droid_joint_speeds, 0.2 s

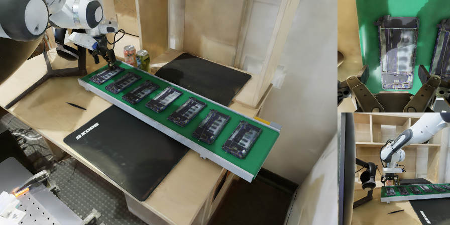R joints 16 52 13 -73 -11 124 29, 678 328 91, 0 3 -100, 0 -100 -3, 88. Camera 102 -468 646, 60 44 -67, 59 -81 -1

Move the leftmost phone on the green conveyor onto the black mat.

[-0.01, -0.01, 0.01, -0.01, 0.00, 0.00, 0.00, 0.00]
